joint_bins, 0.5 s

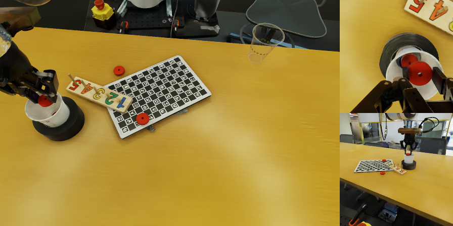R joints -14 27 -5 -94 2 120 -21, 640 -204 123, -3 1 -100, -2 100 1, 36. Camera 894 95 543, -44 1 -90, 1 100 1

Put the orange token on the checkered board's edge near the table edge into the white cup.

128 133 128 125 128 136 127 0
